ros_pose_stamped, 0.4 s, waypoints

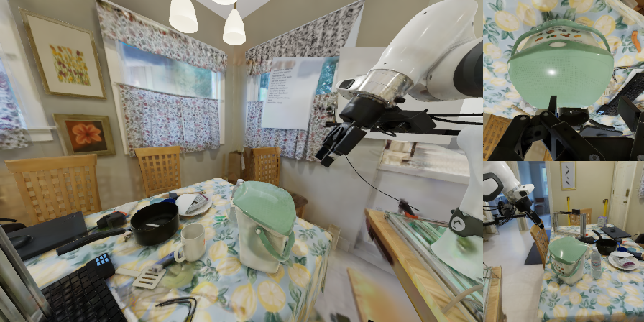R 408 90 387, 47 5 -88, -10 99 0, 75. Camera 460 522 483, 38 -89 -27, -91 -40 3
pose: {position: {x: 0.4076, y: 0.0902, z: 0.3872}, orientation: {x: -0.049, y: 0.969, z: 0.013, w: 0.242}}
gripper: {position: 0.0752}

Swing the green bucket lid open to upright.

pose: {position: {x: 0.4075, y: 0.0902, z: 0.2699}, orientation: {x: 0.140, y: 0.932, z: -0.062, w: 0.328}}
gripper: {position: 0.0136}
